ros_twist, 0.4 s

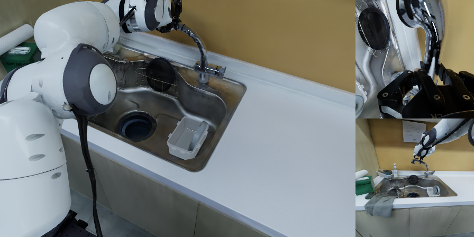R 869 187 524, 65 -4 -76, 74 -23 64, 29. Camera 4 -240 1051, 60 29 -74, 44 -90 0

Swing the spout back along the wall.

twist: {linear: {x: -0.052, y: -0.008, z: 0.020}, angular: {x: -0.01, y: 0.07, z: 0.02}}
gripper: {position: 0.069}
